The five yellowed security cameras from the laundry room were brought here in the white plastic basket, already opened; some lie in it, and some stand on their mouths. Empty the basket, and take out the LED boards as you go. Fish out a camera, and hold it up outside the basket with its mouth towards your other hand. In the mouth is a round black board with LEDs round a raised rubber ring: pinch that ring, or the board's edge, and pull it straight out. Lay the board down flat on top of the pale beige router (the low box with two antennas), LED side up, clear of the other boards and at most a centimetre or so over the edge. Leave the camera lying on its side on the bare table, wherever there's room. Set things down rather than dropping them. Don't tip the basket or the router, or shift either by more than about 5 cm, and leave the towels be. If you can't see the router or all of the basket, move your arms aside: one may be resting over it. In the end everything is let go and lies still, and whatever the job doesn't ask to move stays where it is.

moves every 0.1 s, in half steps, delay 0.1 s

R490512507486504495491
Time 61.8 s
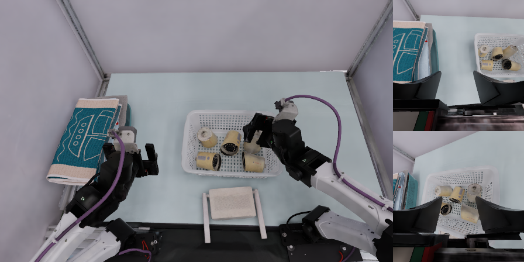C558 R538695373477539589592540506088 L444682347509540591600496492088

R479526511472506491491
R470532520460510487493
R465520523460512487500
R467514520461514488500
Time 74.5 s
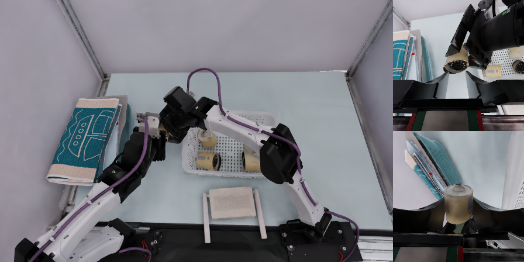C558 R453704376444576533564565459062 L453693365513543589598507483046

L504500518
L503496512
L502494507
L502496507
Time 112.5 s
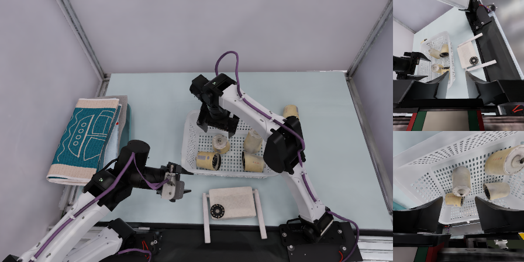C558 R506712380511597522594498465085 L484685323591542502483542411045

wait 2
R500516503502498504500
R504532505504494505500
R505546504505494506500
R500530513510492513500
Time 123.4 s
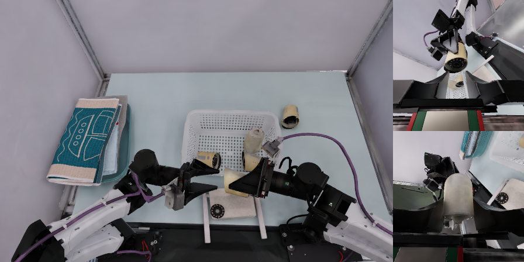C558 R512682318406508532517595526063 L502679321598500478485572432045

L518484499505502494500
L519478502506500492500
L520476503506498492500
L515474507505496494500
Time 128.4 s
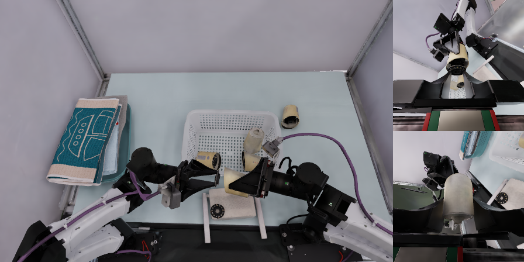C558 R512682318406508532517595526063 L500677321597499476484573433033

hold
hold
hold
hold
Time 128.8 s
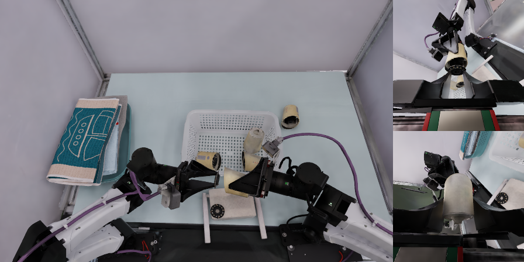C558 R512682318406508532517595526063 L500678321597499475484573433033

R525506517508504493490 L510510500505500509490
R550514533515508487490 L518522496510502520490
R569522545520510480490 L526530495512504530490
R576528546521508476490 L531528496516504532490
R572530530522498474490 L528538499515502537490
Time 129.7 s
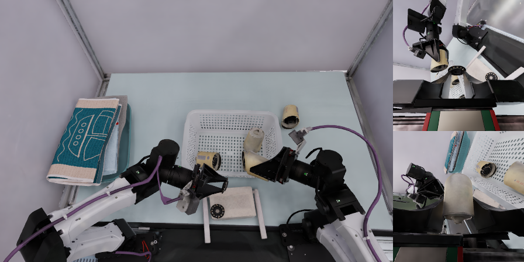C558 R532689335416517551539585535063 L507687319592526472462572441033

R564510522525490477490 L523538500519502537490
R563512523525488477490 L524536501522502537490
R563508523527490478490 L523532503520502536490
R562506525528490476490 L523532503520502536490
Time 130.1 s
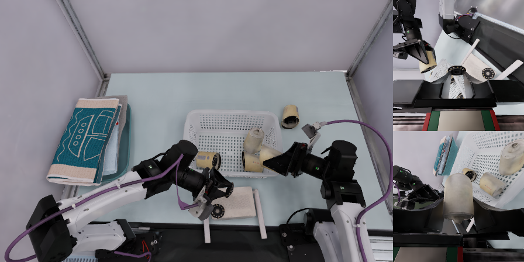C558 R542693342421522557550578539063 L510693318586543472449568447033

R562504528530492478490 L523530503520502536490
R561504529530494478490 L524530501520502536490
R563504533531494479490 L524530501520504536490
R564502534531496479490 L523530500520504536490
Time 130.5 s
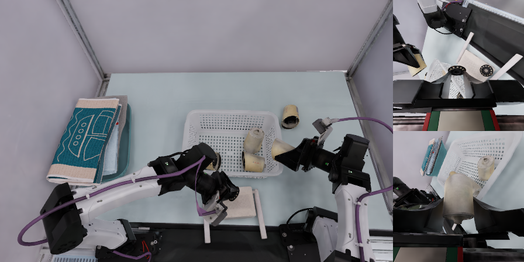C558 R555698349427527562562564545063 L515700317574561474434560454033

R565498537531496479490 L523528503522502534490
R565496540533498480490 L522526501522502534490
R566496543532498482490 L523526500522504534490
R566494546535500481490 L523526503520504536490
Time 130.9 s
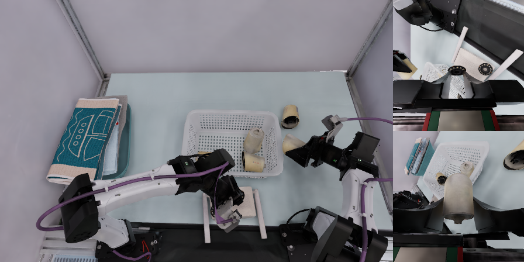C558 R567703356432530567571552547063 L519705316561576477423550461033

R571490552536500480490 L523526503520504536490
R573488556537502478490 L522528501520504536490
R575486557537502478490 L518526499519504535490
R575494557537502478490 L518526499520504536490
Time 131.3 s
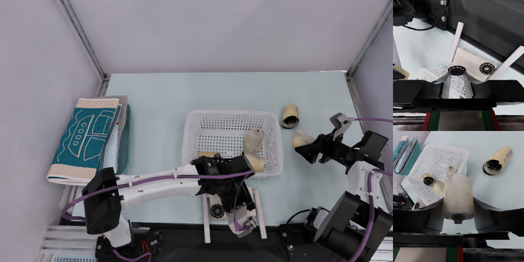C558 R578707363439531573578539549063 L523711315546587482414539466033

R576498558538504476490 L517528498520504536490
R575504557537504475490 L517528498520504536490
R560524546535504477490 L512530497519504537490
R546548533531504479490 L510530500519504537490
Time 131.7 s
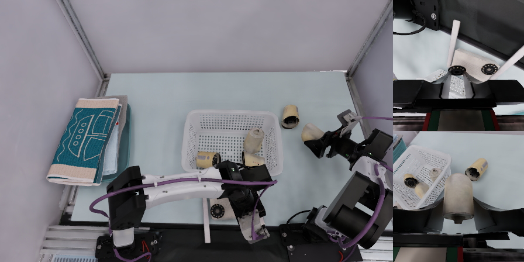C558 R589710371445527579584523550063 L527717314531594487408526472033

R533568520526504482490 L507528500519502537490
R523568513521504486490 L500528500518502536490
R520554513521504486490 L493526500517502533490
R517540511520504487490 L487522500514500531490
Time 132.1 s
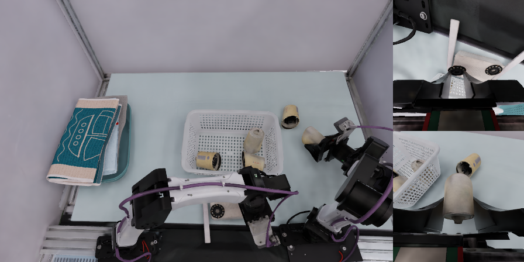C558 R592722374449524582586513550063 L531723314515599494404514477033

R514532508519504489490 L486516499513500525490
R512524504515504491490 L490510500511500521490
R510518503512504494490 L490506500509500517490
R509514502508502496490 L493506500507498513490
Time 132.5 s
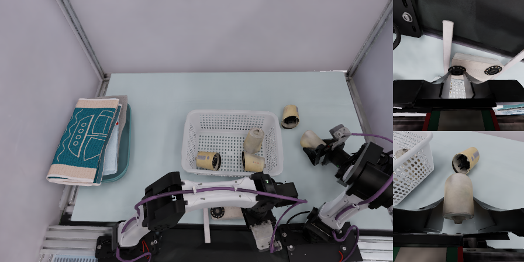C558 R593729375451521585587504549063 L530727314504600498402504479033

R506514499 L491508498505498509490
R502514497 L494508495505498506490
R501518496 L495510496504498505490
R499520494 L495516496504498505490
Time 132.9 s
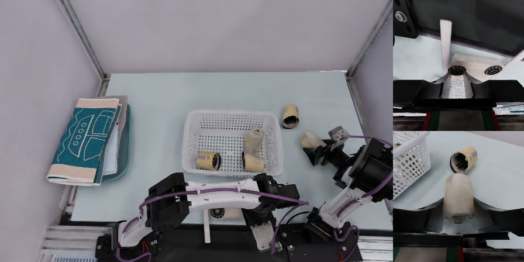C558 R594731376453520586587500548063 L530728314502600499402501479033

R500522493498500506490 L495520496504498505490
R499516492498500506490 L494520495504498505490
R498510493498500506490 L494514495504498505490
R499506492498500506490 L496510495
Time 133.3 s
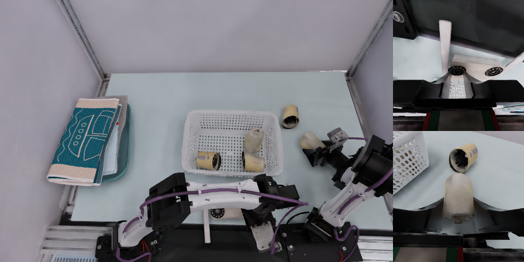C558 R594733376453520586588499548063 L530729314501600500402501479033

R499504492497500508490 L496506495
R497508490494500508490 L496508495
R497508490494500508490 L496506495
R497508490494500508490 L497506498
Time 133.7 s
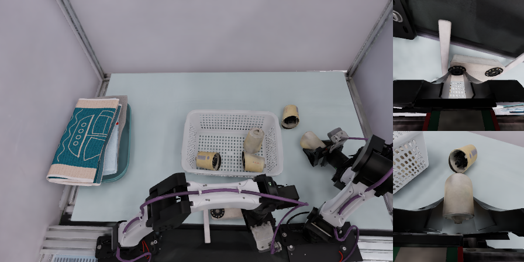C558 R594733376453519586588498548063 L530730315501600500402501478033

R496508492494500508490 L497504498
R493508492495498506490
R492506494496498505490
R494502495
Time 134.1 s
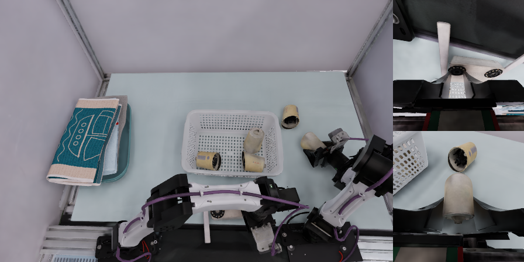C558 R595734376454520586588501547063 L530731314500600501403500478033

R495500496
R495500496
R497500498
hold
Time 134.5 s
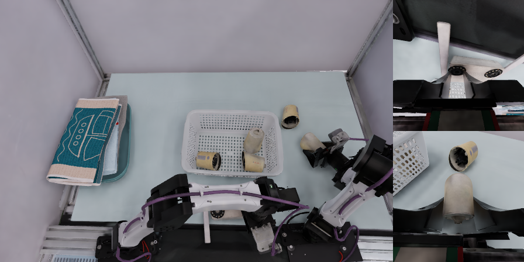C558 R594734375453520586588502548063 L529731314499600501403500478033

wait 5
L502498494
L503498487
L501498488
L502498491
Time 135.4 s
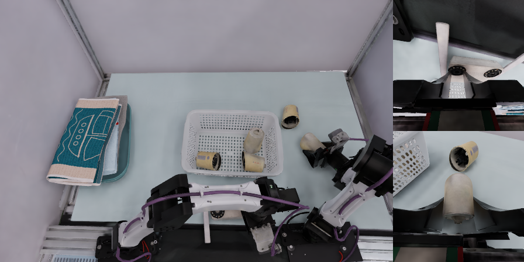C558 R594734375453520586588502548063 L529731313499600501402499478033

R498500499500500500520 L500498497501500498514
R500500500500500500520 L500498500501498498513
R498500499500500500520 L500498500501498498513
R504494505
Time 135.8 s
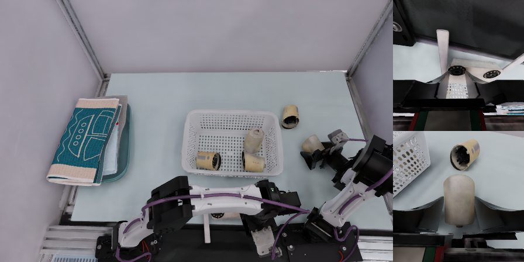C558 R593735374452520585588504548080 L530731312499600501402499479044

R505492506
R505492506
R505492506
R505462506 L500484500
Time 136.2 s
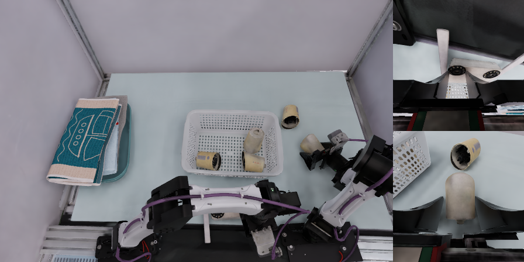C558 R593735374452521585588505548082 L529731312499600502402499478045

R505432506 L500470500
R505406506 L500456500
R504430505 L502454501
R503440502492500507500 L506452499495496491500
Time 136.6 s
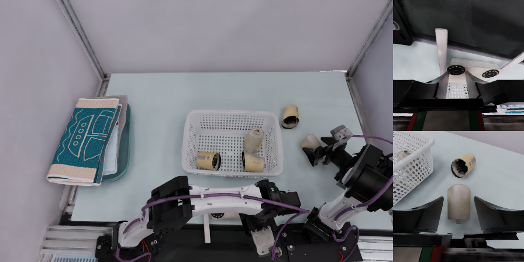C558 R594723375453518587588497548082 L529730312498600502402498478045

R497450498486500512500 L506456499491492485500
R497430498487500510500 L503456500487488480500
R500436500492500507500 L503458500487490480500
R492440501490494500500 L503458500484488475500
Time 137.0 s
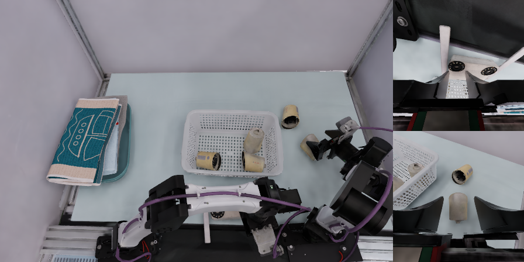C558 R594712375453518587588497548082 L529726312501600500403501476045

R480448500484488495500 L508462496481486473500
R476444502485484491500 L508466496481486473500
R465442503485478476500 L510460497477482467500
R456462499482474471500 L508456496476480462500
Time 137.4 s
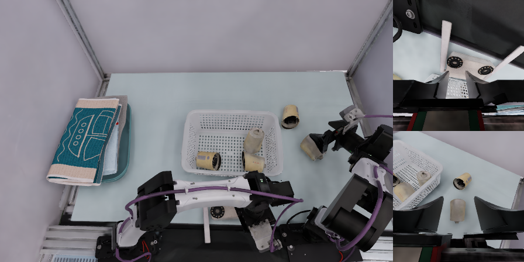C558 R593701376449521584585494553082 L527723312509599495405507469045

R448484498477470465500 L501452498473478459500
R451494495476468462500 L500446500471478455500
R454502495476468459500 L502444504471478452500
R458508496476468456500 L498446506471480452500
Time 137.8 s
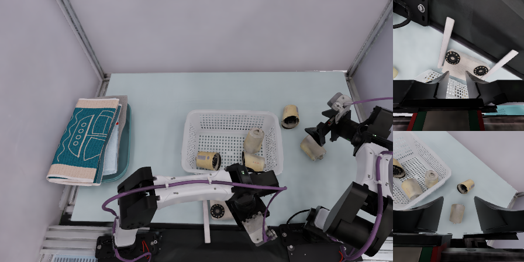C558 R585693378441533574573483566082 L523719313523597488411516458045

R458510496474468455500 L494448505473480454500
R459506494477468452500 L491448505473480454500
R461506495478468453500 L489448504474480452500
R464508495479468451500 L488446506472482451500
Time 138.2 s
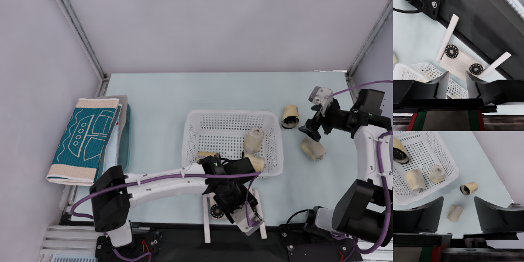C558 R577690379437550560556474579082 L517714315540590482420525445045

R465512496479468451500 L489444504472482451500
R468514496479468451500 L491442505472482451500
R468516496481468450500 L490442503472484451500
R470516497481468450500 L489442501474484452500
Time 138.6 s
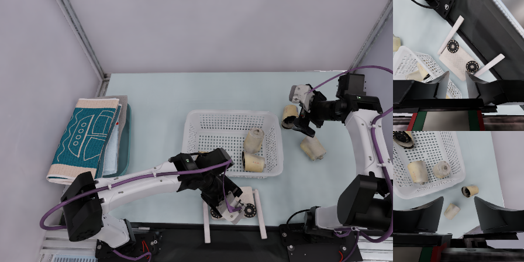C558 R569689380440565546535470589082 L510709318557579479433531433045

R471520498482468448500 L486442502475484451500
R473522499482468448500 L486440502475486451500
R474526498483468447500 L485440503475486451500
R476526499483468447500 L484438505475486451500
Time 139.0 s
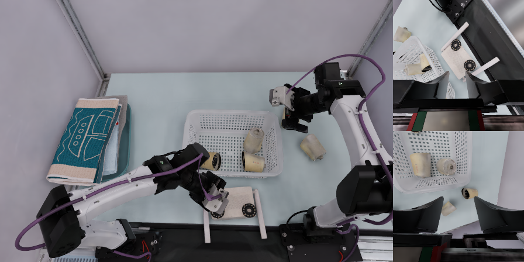C558 R561690381448579532512470595082 L504705319572566480448534422045

R476528499483466447500 L482440504477486452500
R476530502485466448500 L480440503477488452500
R476534502486466446500 L480436503477488452500
R477538500486466446500 L479436504477490452500
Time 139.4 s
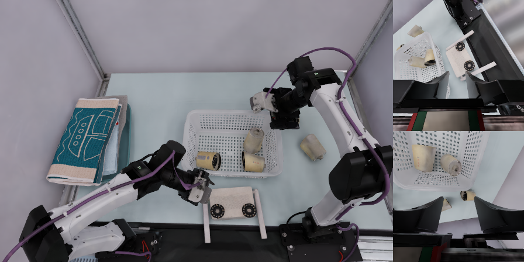C558 R554693382461590519489475596082 L497700321585550484465533412045

R477538500486466446500 L476438505478490453500
R478536503486466446500 L473438502478490453500
R479536504487464445500 L472438501480490454500
R479534504487464445500 L470436502480492454500
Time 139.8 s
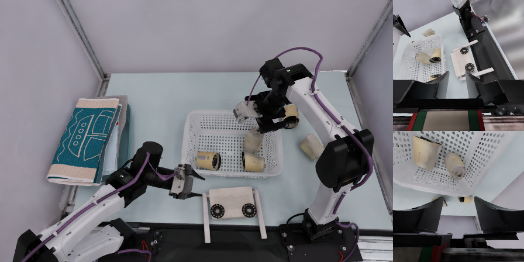C558 R548697382476597509470484594082 L492696323594534490480528406045

R480538503487462445500 L470436502481492455500
R480538503487464445500 L468438503482492458500
R494528501490472457500 L480448497489498469500
R504530498491480465500 L492454494497504478500
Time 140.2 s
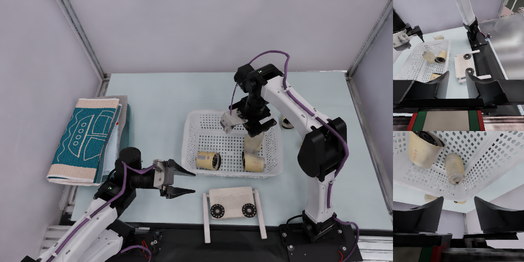C558 R540704385497600502450497586082 L485690325599513500498519402045

R515528497495488474500 L503464492503510487500
R514530498495490476500 L504480495502508491500
R512538497494490478500 L501490498502506494500
R508544493493490480500 L500492500502506497500
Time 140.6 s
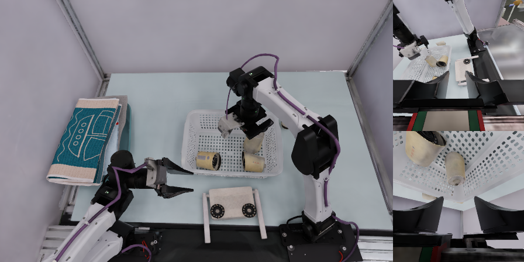C558 R539706385505600502446501584082 L484685324600506499498518402045

R506544492492490481500 L502494501
R505540496493492482500 L502496501
R504536498493492482500 L502492501
R505538496493492482500 L499490502
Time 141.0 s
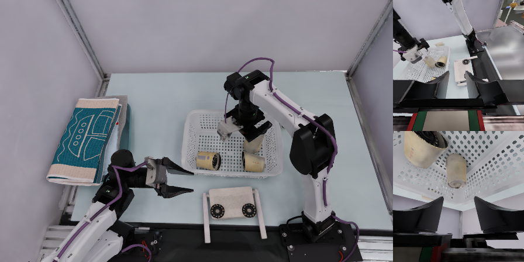C558 R539709385508600501444504583082 L484686324600505497496517402045

R506534495492492484500 L499492502
R508528493494492485500 L500492503
R510522493494494485500 L500492503
R510520493494494485500 L500494503
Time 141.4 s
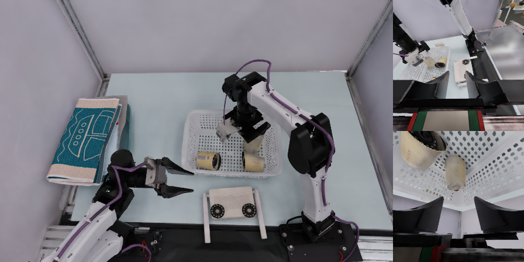C558 R538711385509600500443505582082 L484685324600505497496518402045

R512520491494494485500 L499496502
R510520493493494487500
R509518492494494488500
R508512496496496492500
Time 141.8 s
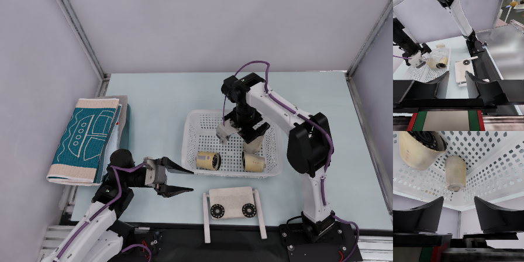C558 R538713385511599500442507581082 L484684324600505497496520402045

R506504495496498495500
R504498498
R502498497
R502496497
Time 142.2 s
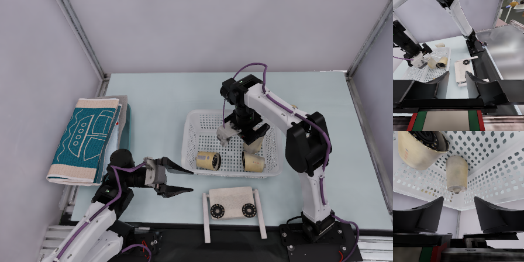C558 R539714385514599499441509580082 L484685324600505497496519402045

R501496498
R500496500
R499496502
R499496502
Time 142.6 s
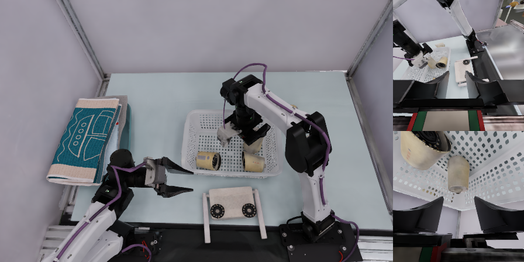C558 R540715384515599498441511580082 L484685324600505497496519402045

R498496503
R498496503
R498496503
R499496504
R499496504
R499496504
hold
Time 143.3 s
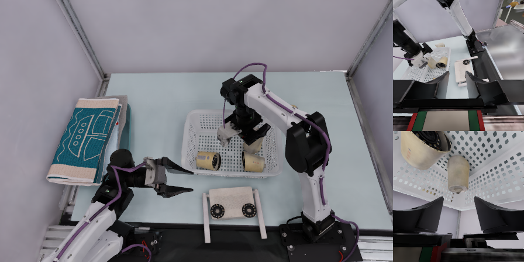C558 R539714384515599498441511580082 L484685324600505497496519402045

hold
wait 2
R500518497502496501500
R498538496504490501500
R500554493503490500500
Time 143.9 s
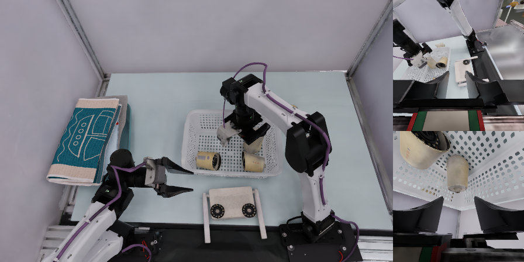C558 R539715384515599498441510580082 L484685324600505497496519402045

R502556494504490501500
R494544501508492506500
R495542504511494506500
R495538504509496505500
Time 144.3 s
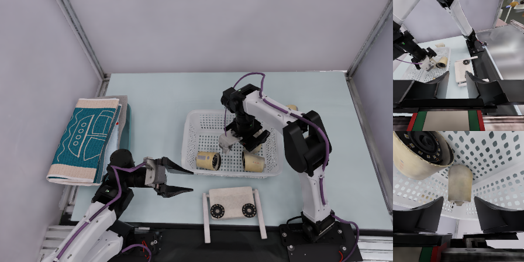C558 R541725382516599496439514578082 L484685324600505497496519402045

R495534504509498505500
R494518505509498505500
R497520498505498504500
R502520491
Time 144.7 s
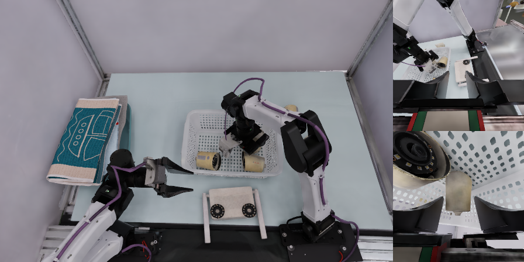C558 R540730383516599498438512578082 L484685324600505497496519402045

R504520488500498500500
R503514490
R499506494
R499504494
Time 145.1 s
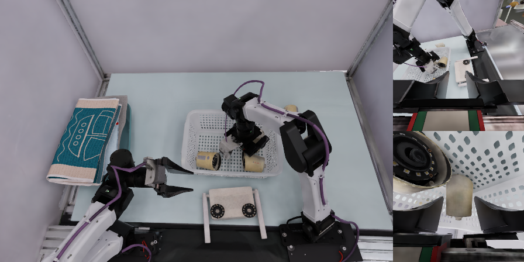C558 R541732382516599497438512578082 L484685324600505497496519402045

R499504494
R499504494
R499504494
R499502494502498501460
R499500494502498501460
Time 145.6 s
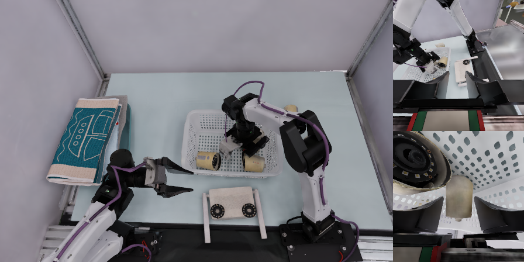C558 R541733382516599497438512578077 L484685324600505497496519402045

R497496498502498501460
R498494499502498501460
R498494499502498501460
R498494499502498501460
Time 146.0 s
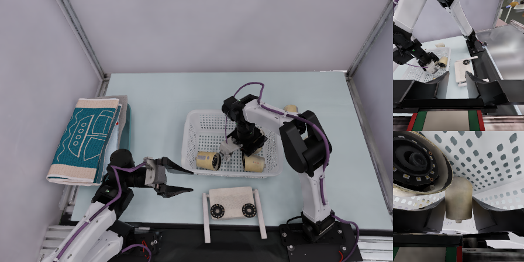C558 R541733382516599498438512577063 L484685324600505497496519402045

R498486499
R499480502
R500474503
R500468503
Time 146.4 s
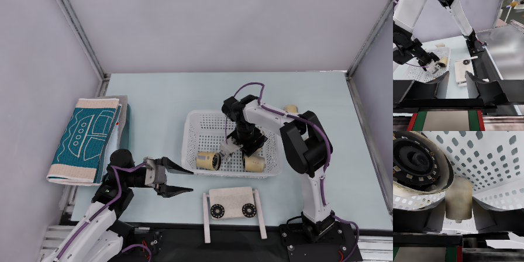C558 R541733381516599499437511577063 L484685324600505497496519402045

R500472503
R498474506
R497476508
R495478509
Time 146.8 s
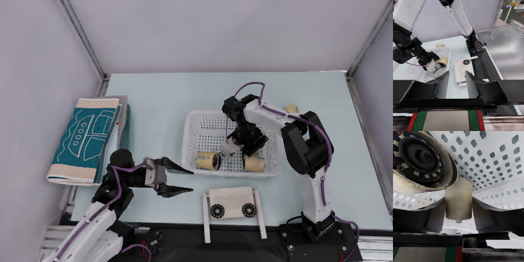C558 R541732380516599498437512576063 L484685324600505497496519402045

R495478509
R495480509
R495482509
R498488506
